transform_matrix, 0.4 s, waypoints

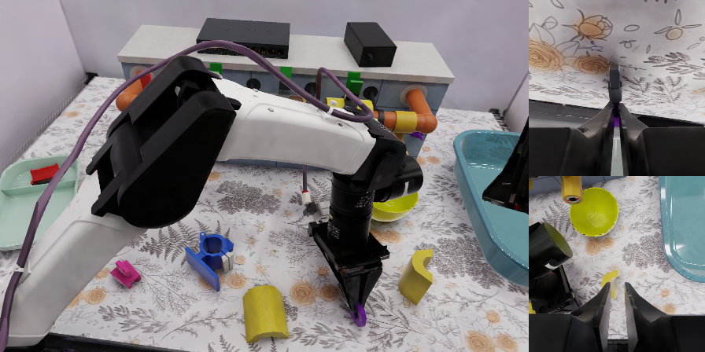R 210 -254 226, 80 4 -60, -6 -99 -13, 16. L 156 -119 28, -26 -9 -96, 40 -92 -2, 6. Camera -113 2 519, 72 5 -69, 11 -99 4
right matrix: 0.602 -0.056 0.797 0.210 -0.140 -0.989 0.036 -0.254 0.786 -0.134 -0.603 0.226; gripper: 0.016
left matrix: 0.882 0.397 -0.255 0.156 0.389 -0.917 -0.085 -0.119 -0.268 -0.024 -0.963 0.028; gripper: 0.006

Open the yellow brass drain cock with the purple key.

right matrix: 0.602 -0.055 0.796 0.210 -0.140 -0.989 0.037 -0.254 0.786 -0.134 -0.604 0.226; gripper: 0.017
left matrix: 0.882 0.397 -0.253 0.157 0.385 -0.918 -0.097 -0.120 -0.270 -0.012 -0.963 0.035; gripper: 0.000
